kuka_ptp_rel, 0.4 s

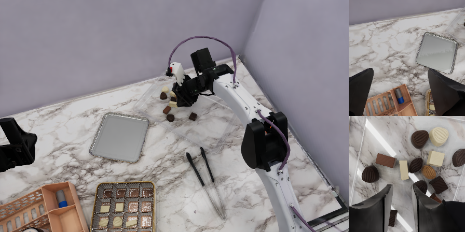R joints 4 152 141 -48 -33 -38, 598 -201 54, 42 56 -71, 78 -63 -4, 29. L joints -6 84 88 -29 5 2, 434 252 336, 89 -18 -42, -19 -98 1, 87. Camera 122 -9 765, 50 -18 -85, -33 -94 0

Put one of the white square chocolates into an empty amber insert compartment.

R: PTP_REL {A1 0.02, A2 0.77, A3 -1.02, A4 2.40, A5 0.09, A6 0.64}
R: GRIP(29.5)
